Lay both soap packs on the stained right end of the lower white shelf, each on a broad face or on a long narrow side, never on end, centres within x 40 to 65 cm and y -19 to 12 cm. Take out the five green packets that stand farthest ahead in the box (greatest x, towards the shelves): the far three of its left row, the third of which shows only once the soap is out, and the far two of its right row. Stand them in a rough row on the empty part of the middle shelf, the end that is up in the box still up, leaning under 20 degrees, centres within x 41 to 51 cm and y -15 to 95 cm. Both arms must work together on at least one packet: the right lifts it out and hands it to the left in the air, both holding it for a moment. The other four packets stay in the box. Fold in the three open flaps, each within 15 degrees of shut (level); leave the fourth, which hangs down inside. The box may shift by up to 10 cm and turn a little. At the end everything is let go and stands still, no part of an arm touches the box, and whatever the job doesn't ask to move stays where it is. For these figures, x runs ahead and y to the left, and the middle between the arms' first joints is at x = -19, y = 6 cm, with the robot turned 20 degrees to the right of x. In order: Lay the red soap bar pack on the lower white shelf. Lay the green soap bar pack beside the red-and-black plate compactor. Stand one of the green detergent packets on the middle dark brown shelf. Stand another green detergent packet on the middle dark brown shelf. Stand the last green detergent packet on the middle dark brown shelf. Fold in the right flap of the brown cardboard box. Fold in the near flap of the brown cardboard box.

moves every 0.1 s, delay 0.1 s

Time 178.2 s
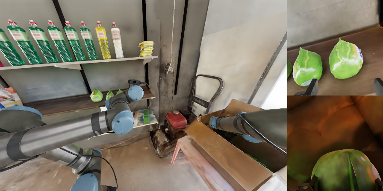C525 R649680362479597508518495598075 L471573411478539590597522514087

hold
R500491500
R501470497
R501442492
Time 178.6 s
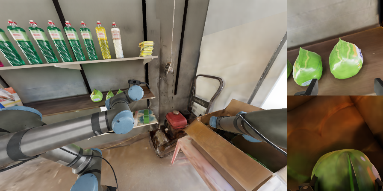C525 R648677362479597508518495598075 L471573411478539590597522514087

R500420486
R497414480
R495422478
R495446482
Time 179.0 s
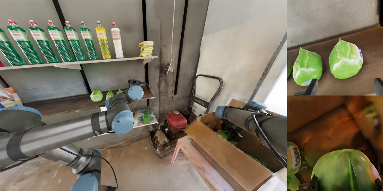C525 R648648356479597509518495598075 L471573411478539590597522514087

R497474490
R499493497
hold
hold
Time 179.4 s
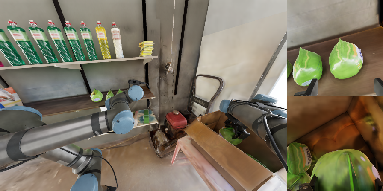C525 R647642354479597509518495598075 L471573411478539590597522514087

hold
R499494504500499500490
R493480513500496500490
R485460525500491500490
R474441534500487500490
R465425538500484500490
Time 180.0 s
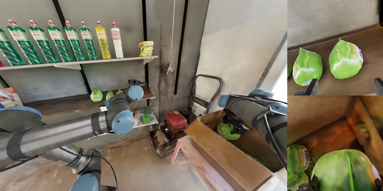C525 R642629361478597507509495599075 L471573411478539590597522514087

R455415536500483500490
R449410529500482500490
R445412519500482500490
R447418509500483500490
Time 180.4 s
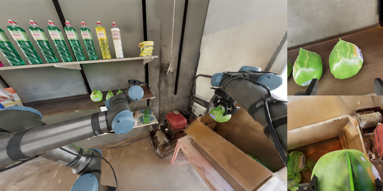C525 R625598372477597502487495599075 L471573411478539590597522514087

R453430501500485500490
R463446497500488500490
R476467496499492500490
R489486498499496500490
